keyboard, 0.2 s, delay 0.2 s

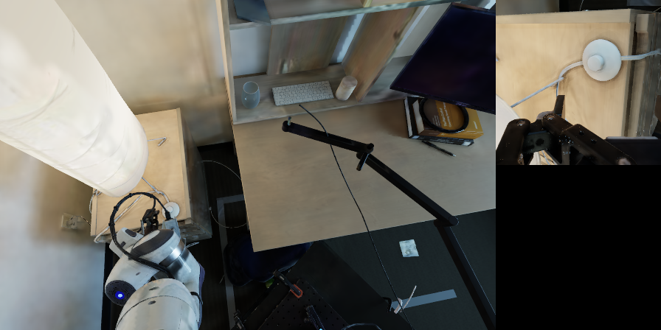R -308 861 126, -11 82 56, 13 57 -81, 88. Camera 981, 0 93 38, 100 0 0

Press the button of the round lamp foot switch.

> a1 f1
